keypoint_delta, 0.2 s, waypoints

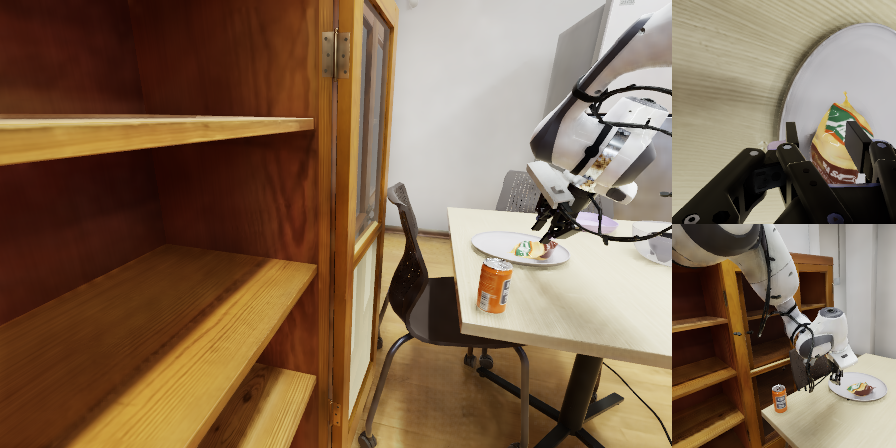R 520 278 776, -9 89 45, -3 -46 89, 41. Camera 385, 0 31 95, 100 0 0

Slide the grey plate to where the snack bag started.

R479493497493502492520503500
